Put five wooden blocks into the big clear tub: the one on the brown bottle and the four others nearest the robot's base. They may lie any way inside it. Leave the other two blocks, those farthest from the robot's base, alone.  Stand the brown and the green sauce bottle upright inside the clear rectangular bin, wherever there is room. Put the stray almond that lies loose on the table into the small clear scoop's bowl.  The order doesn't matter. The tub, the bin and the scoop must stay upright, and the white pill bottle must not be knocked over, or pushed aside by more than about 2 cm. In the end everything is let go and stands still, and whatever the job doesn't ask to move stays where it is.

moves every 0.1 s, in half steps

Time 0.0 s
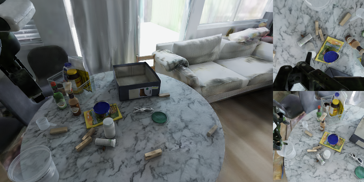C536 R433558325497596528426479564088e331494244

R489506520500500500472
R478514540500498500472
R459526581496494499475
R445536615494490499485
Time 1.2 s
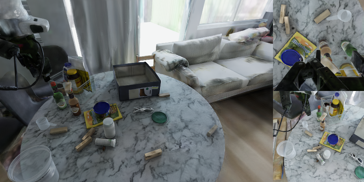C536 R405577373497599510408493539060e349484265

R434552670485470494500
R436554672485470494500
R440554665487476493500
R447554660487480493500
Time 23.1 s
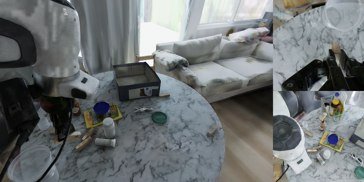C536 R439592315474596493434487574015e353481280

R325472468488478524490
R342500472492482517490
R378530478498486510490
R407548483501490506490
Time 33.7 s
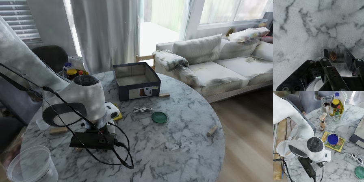C536 R461646339500600499400500508034e394494304

R500518508
R500512508
R500510508
R500510508
R500510508
R500510508
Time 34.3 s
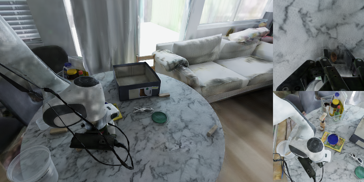C536 R461647339500600499400500508034e395494304

R500510508
R499508506502502500466
R499504504502502500466
R500500502500500500469
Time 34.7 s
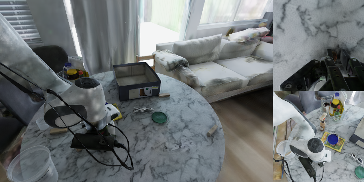C536 R461648340500600500400500509017e396495305

R500498500500500500479
R500498498500500500488
R500498498500500500488
R499498496500500500488
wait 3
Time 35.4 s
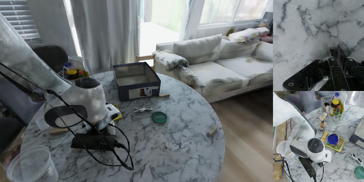C536 R461648340500600500400500509012e396495305

hold
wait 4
R498480500
R498462500
R480436506
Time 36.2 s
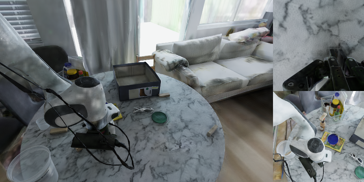C536 R462647341500600501400500509012e394494304

R457414511
R408408526498502502490
R368410539498506502490
R335422550498508502490
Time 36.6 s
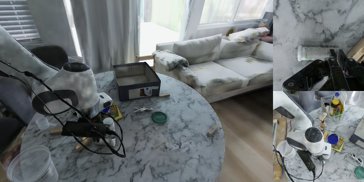C536 R452636347500600502400500509012e384488300

R318434553496510501490
R314444550496512501490
R317452546496512501490
R319460545496512499490
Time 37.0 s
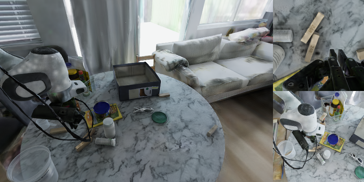C536 R426629357500600501401499512012e369483295

R323466546496512499490
R323474548498514500490
R324480552498514502490
R331490549498514502490
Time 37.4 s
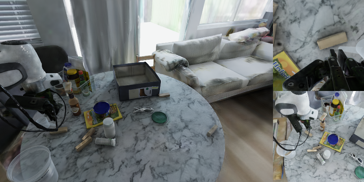C536 R400627367501600501401500515012e359482291

R339498549498514502490
R373512536498512502490
R405524528500510502490
R447522515499510504490
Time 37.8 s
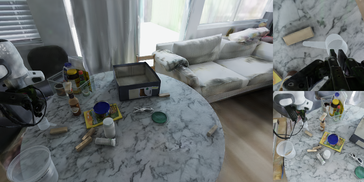C536 R381628372501600500401501517011e355482291

R473518510499508504490
R488512508500508502490
R491508510502506502490
R491504510502506502490
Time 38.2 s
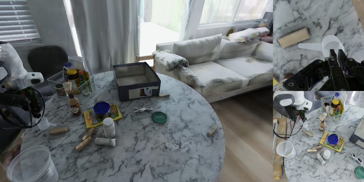C536 R380629372501600500402501518011e356482293

R492504508502506502490
R492502508
R492502506
R494500507
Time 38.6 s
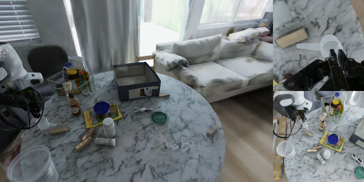C536 R379630373500600500402500520011e356482293

R499500506
hold
hold
hold
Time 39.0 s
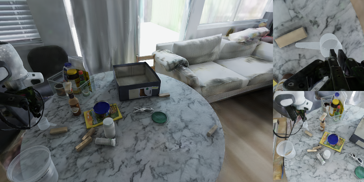C536 R379630374500600500402499521011e357482294

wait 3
R502510500
R503520505
R503528503
R504530499
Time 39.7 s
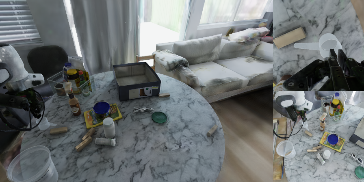C536 R378632374499600501402499521011e358483296

R505528495
R506522493
R508514494
R510508494
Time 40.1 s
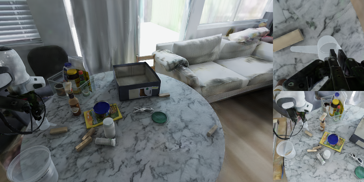C536 R377635374497600501402497521011e360483299

R512504494499498494490
R512502494499498494490
R510500494499498496517
R505502495498500498517
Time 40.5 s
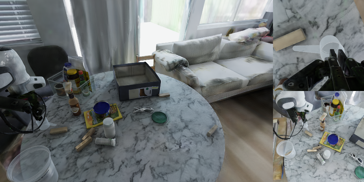C536 R379635374499600500402499520015e360483299

R503500495498500498516
R499500496500500500508
hold
hold
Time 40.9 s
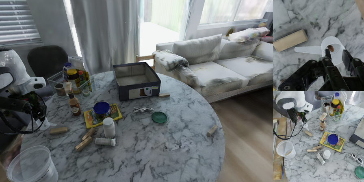C536 R379635373500600500402500521028e361483299

hold
hold
hold
hold
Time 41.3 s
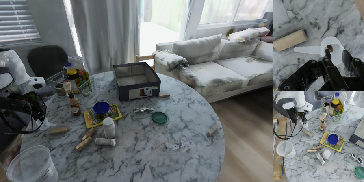C536 R379635373500600500402500520028e360483299

hold
hold
hold
hold
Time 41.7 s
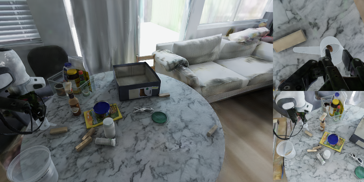C536 R379635373500600500402500521028e360483299

hold
R502476498
R502454498
R520416492500492498500
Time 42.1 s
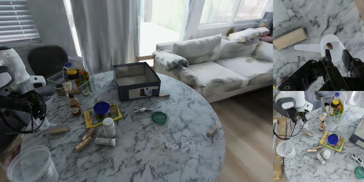C536 R379633374499600501402499520028e359483296

R537386484503486497500
R565364486507474497526
R587354489513464497526
R599358498515456499523
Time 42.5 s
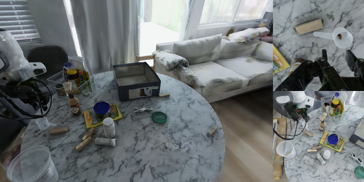C536 R390615373502600507400501507044e351482282

R603366507516452502514
R603376524515450506505
R606384539515450507500
R596404557512456509500
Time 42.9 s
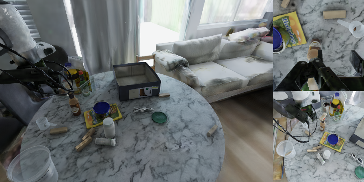C536 R407596375500598517402503483054e350482273

R585420569508462510500
R554454578502474509500
R530484585498482508500
R512506564494490507500
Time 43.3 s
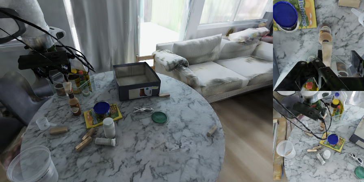C536 R415586385497597522405504470054e355481276

R505514542494494507500
R505514522494498507500
R508508512494500507500
R508504510495500505500
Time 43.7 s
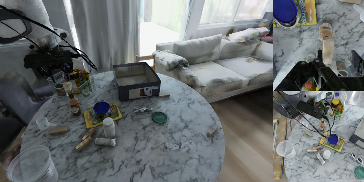C536 R415588388495598522405502469054e357481280

R506502508495500505500
R506504508
R505504505
R503504503
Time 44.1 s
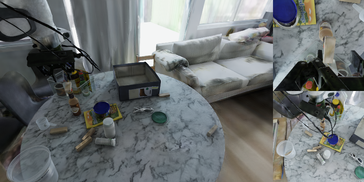C536 R416588389493598520405500469054e359481282

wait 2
R499498496
R499498496
R501498496
R501498496
R501498496
R501498496
R501498496
R502520502500494498500
R504540511500488498500
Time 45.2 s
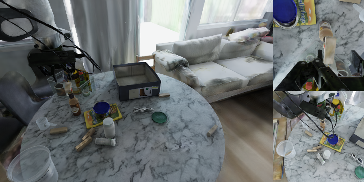C536 R416589389493598519405499468054e360481284

R503562515500488498500
R504580519500492498500
R502578519
R500570516
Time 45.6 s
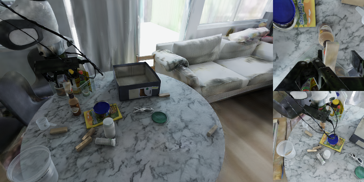C536 R416597390493598517407499464054e362482288

R499552512
R498538510506498499500
R498524508506498499500
R498516508508500500500
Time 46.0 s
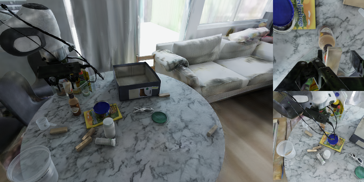C536 R416602390493598516407499463054e364482291

R498512508508500502500
R498510508508500502500
R498510508506500501460
R498510508506500501460
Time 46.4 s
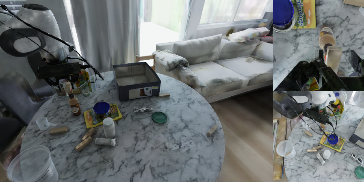C536 R416602391493598517407499463046e364482291

R499510506506500499460
R499508504504500501460
R500506502502500500468
R500502502500500500475
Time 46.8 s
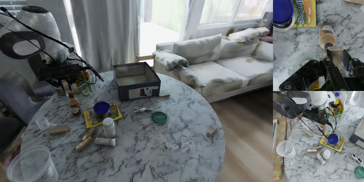C536 R415603391492598520407500463025e364482291

R500502502500500500476
R500502502500500500476
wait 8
R500484500
R500466500
R500452473496504499490
R498440444494508499490
R497442397486526497490
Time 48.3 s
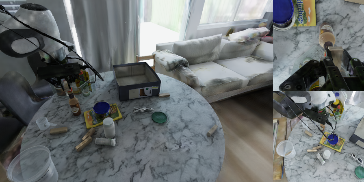C536 R415600390492598519406500465025e363482288

R497448354477542493490
R495460324469558491490
R490468313463566491490
R488474312461572493490
